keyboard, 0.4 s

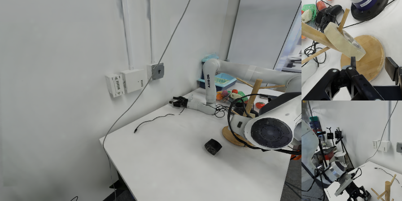R 449 416 420, 53 59 61, 22 60 -77, 52. Camera 553, -2 48 88, 100 5 0

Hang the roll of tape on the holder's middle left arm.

> a2 f7 w16 k2 e1 l3
